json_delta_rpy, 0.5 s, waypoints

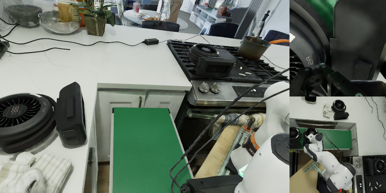R 9 446 -4, -19 16 -97, -65 -76 0, 77. Camera 180 637 486, 44 -64 -63, -74 -66 15

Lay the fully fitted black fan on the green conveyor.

{"arm": {"position": {"x": 1.3, "y": 0.6, "z": -17.9}, "rotation": {"roll": 0.2, "pitch": 0.1, "yaw": -0.1}, "grip": 0.42}}
